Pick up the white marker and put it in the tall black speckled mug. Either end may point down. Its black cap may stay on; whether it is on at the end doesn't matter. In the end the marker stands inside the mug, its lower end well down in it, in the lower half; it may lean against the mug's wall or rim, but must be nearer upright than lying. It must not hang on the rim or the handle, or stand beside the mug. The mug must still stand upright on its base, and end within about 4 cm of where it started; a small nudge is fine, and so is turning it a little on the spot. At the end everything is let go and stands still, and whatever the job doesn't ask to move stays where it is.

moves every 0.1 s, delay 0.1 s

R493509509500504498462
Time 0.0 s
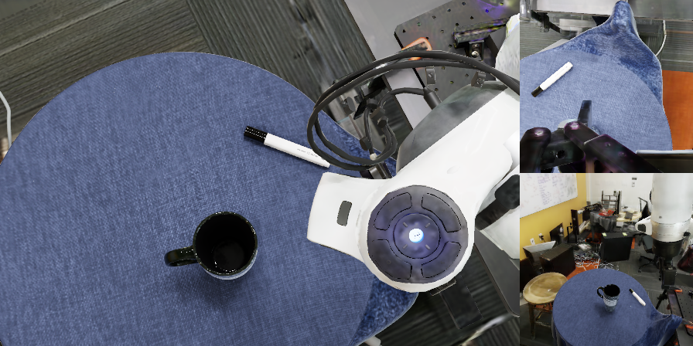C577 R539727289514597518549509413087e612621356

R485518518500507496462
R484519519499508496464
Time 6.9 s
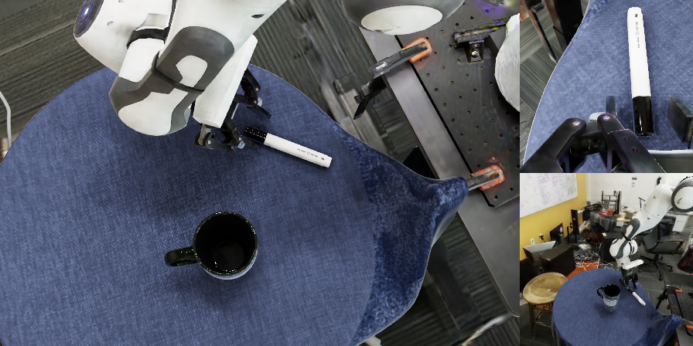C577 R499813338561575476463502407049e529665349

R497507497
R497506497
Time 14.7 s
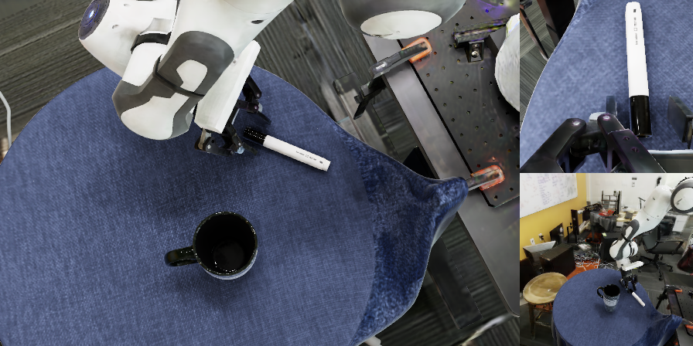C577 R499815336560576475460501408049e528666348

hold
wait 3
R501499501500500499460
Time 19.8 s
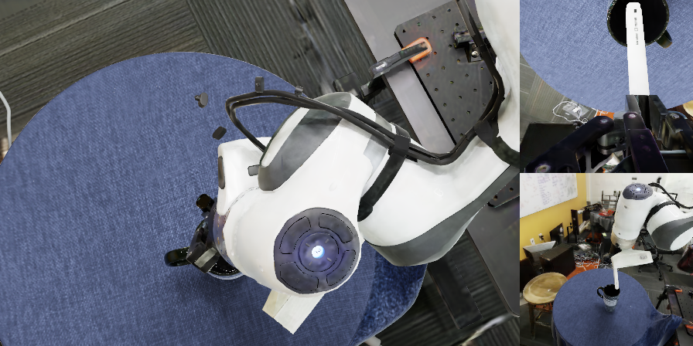C577 R486741295471592525438502422015e585623343

R501501487501500503490
R502501490
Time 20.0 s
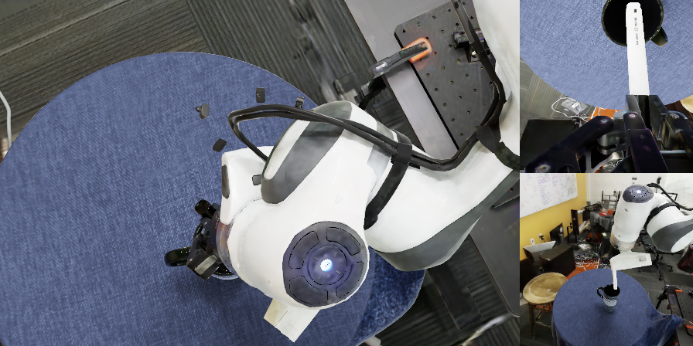C577 R486741293469592526438501422015e585623343

R502501492
R503501493
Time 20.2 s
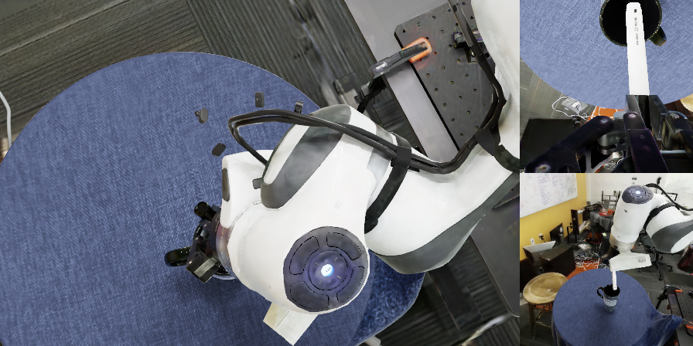C577 R485741293469591526437501422015e584623342

R503501493
R503501494
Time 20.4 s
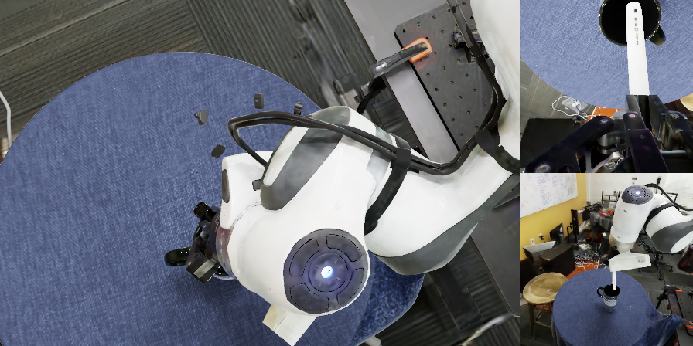C577 R486741292469591527437501422015e584623342

R502501495
R501501498
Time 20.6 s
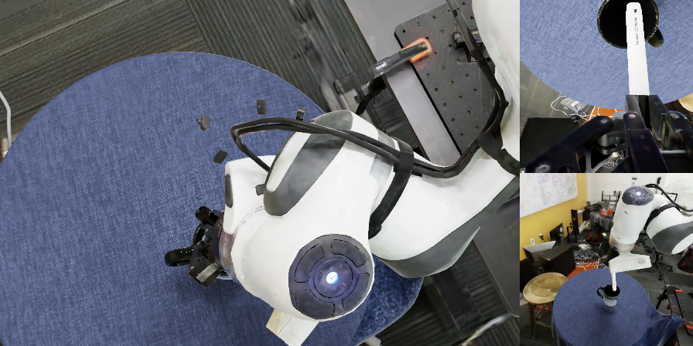C577 R486741291468591526438501422015e584623342

hold
hold
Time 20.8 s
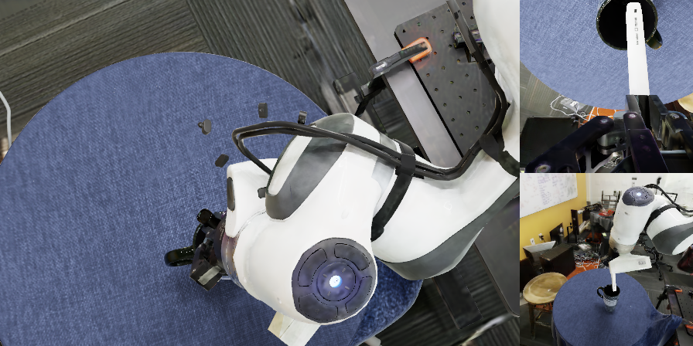C577 R486742291468591526438501422015e584623342

hold
R498503502502500504490
R496507504505500507490
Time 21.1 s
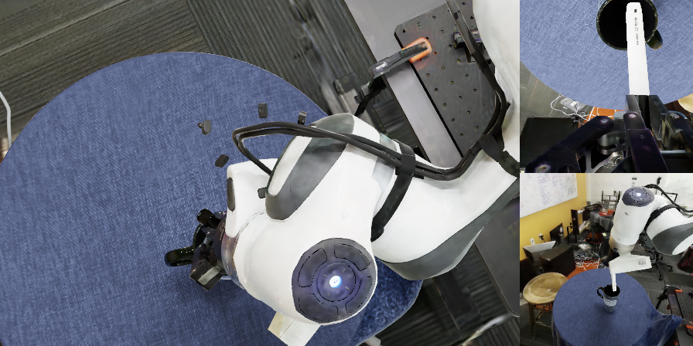C577 R486742291468591527438501422015e584623342

R497522504508500511490
R500536503510500513490
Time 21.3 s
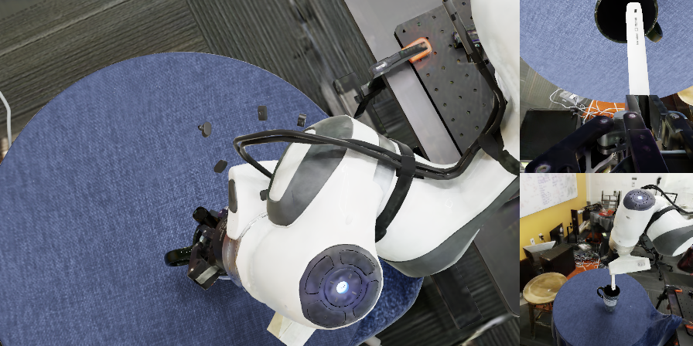C577 R484742291464588529438500422015e583623341

R503536502508500510490
R506541500507500507490
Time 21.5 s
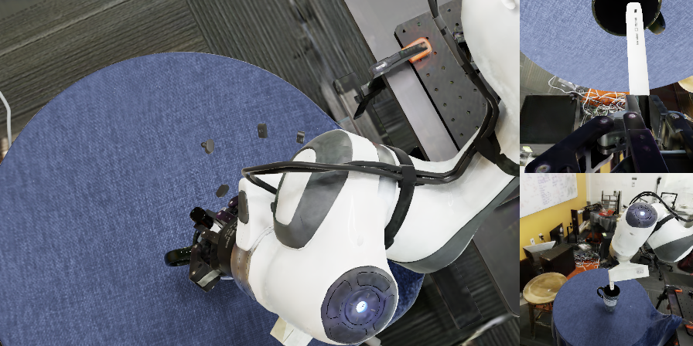C577 R484746292457584534438500422015e581624339

R506543499506500506490
R505538500505500505490
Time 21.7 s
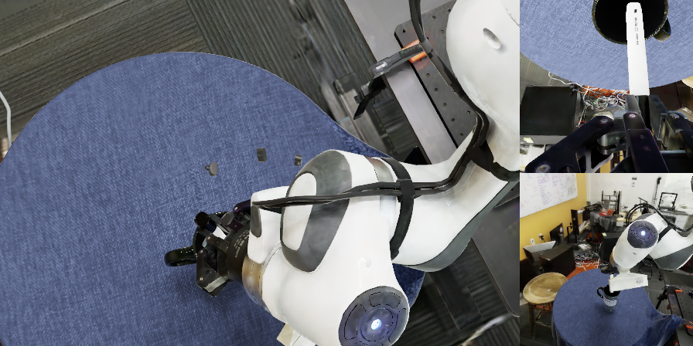C577 R484752292454581537438500422015e578626336

R506542498504500505490
R505544497503500504490
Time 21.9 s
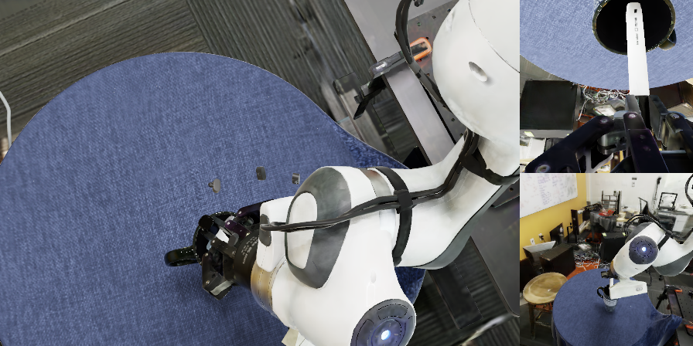C577 R485758292451578539438501421015e574628333

R504541497503500503490
R503538497503500502490
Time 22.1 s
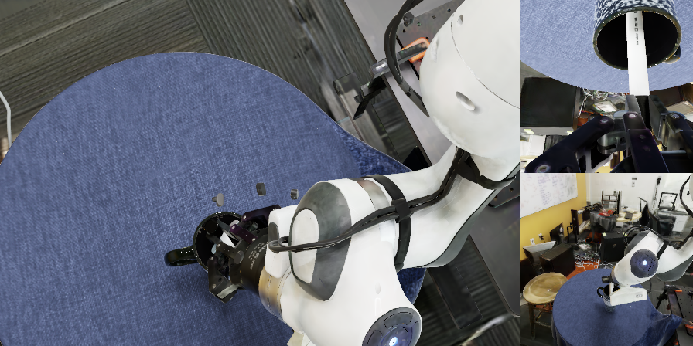C577 R486764292449576540438500421015e571630330

R501533498
R500528498
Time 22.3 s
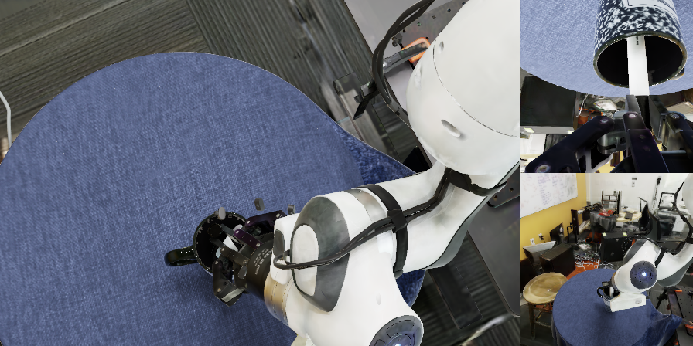C577 R487771291448575541438501421015e568633327

R500523499501500501490
R500519500
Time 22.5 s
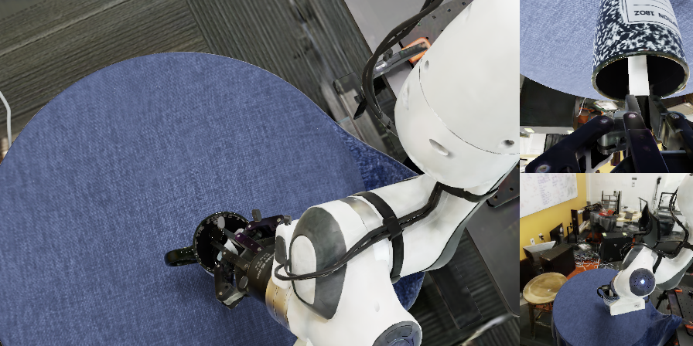C577 R487774291448575542438501421015e566634325

R501515500
R501513500
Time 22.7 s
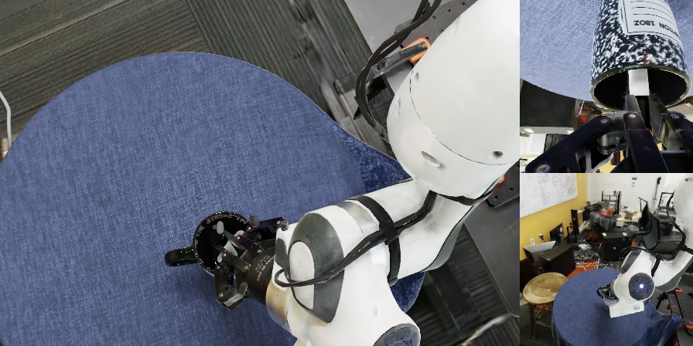C577 R487777291448574542438501422015e564636323

R501512500
R501511500
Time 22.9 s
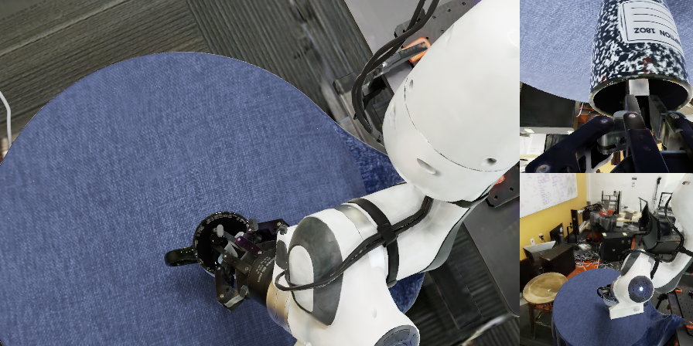C577 R487778290448574542438501422015e563637323

R502512501
R502509501
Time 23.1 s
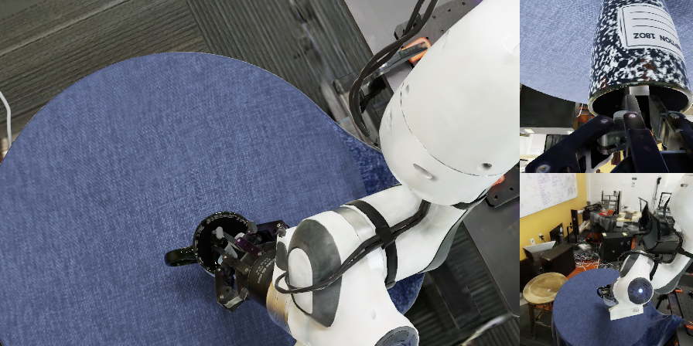C577 R487779290447574542438501422015e563638322

R502507501
R501504501
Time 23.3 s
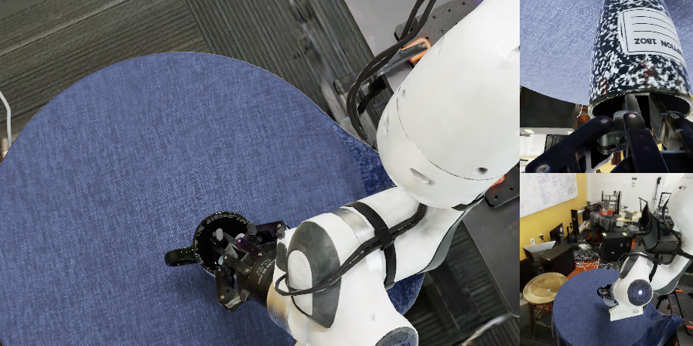C577 R487781290447574542438501422015e562638321

R501503501
R501502501
